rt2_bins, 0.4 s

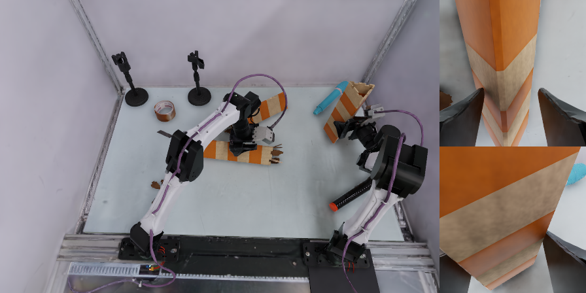R 478 -404 109, 94 33 -5, 33 -94 -4, 73. L 381 7 60, -8 -22 -97, -99 12 5, 60. Camera -184 21 963, 53 6 -85, 4 -100 -4

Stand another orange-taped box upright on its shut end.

0 128 128 122 129 128 129 0 123 129 106 133 135 144 76
